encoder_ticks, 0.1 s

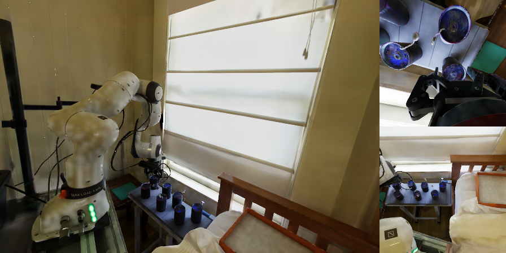R joints 32 52 2 -120 -22 171 22, 402 327 -96, 0 0 -100, -57 82 0, 87. Camera -13 -613 556, 59 78 -22, 81 -58 7
2418,2636,2076,683,1798,3995,2302,87

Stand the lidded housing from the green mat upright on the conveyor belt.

2414,2608,2079,658,1798,3989,2302,88
